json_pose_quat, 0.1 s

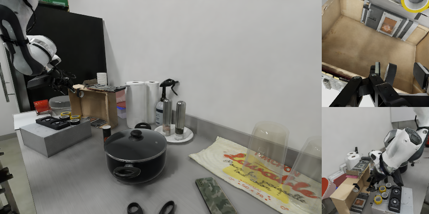R 527 385 233, 60 19 -78, -57 78 -25, 50. Camera 270 -605 441, 68 67 -30, 71 -70 3
{"arm": {"position": [0.527, 0.385, 0.233], "rotation": [0.332, -0.331, 0.883, -0.016], "gripper": 0.050}}

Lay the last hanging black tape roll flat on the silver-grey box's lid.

{"arm": {"position": [0.558, 0.406, 0.246], "rotation": [0.378, -0.230, 0.891, 0.097], "gripper": 0.052}}
